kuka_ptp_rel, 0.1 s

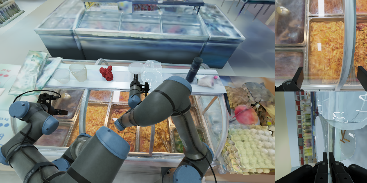R joints -42 -128 -114 44 43 102, 675 -32 667, 98 0 -21, -21 0 -98, 5. L joints -26 -57 -145 -55 66 60, 339 449 635, 45 1 -89, 0 -100 -1, 88. Camera -66 -61 1406, 62 1 -78, 4 -100 2

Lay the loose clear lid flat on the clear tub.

R: PTP_REL {A1 -0.04, A2 -0.10, A3 0.11, A4 0.00, A5 0.02, A6 -0.11}
R: GRIP(0.4)
